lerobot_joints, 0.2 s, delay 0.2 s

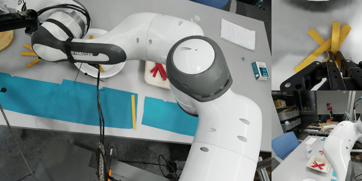R joints -3 79 56 -89 -75 123 -32, 484 455 22, 0 1 -100, -94 -35 0, 11. Camera 53 246 865, 45 -17 -88, 27 -91 31
{"j1.pos": -2.6, "j2.pos": 78.5, "j3.pos": 56.3, "j4.pos": -88.8, "j5.pos": -75.3, "j6.pos": 123.3, "j7.pos": -32.3, "grip.pos": 13}

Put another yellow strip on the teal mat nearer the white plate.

{"j1.pos": -14.2, "j2.pos": 69.1, "j3.pos": 59.4, "j4.pos": -105.3, "j5.pos": -74.6, "j6.pos": 123.9, "j7.pos": -15.3, "grip.pos": 0}
